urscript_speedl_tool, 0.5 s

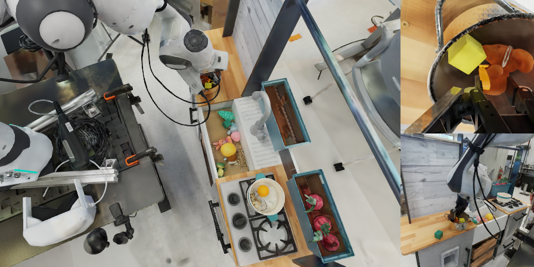R 44 848 554, 19 95 26, -62 -9 78, 31. Camera 883, 0 95 32, 100 0 0

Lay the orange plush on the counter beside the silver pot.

speedl(in_tool([-0.011, 0.018, -0.153, -0.02, 0.00, -0.07]), a=5)
rq_move(255)
